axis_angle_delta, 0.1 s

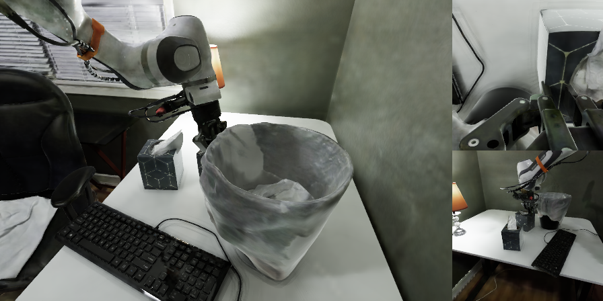R 667 -192 160, -4 -21 -98, 99 -13 -1, 19. Camera 173 -432 522, 78 33 -53, 39 -92 -1

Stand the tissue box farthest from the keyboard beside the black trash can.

position: -4.9 0.6 -0.5; rotation: 0.06 -0.07 -1.00 12.3; gripper: 0.0
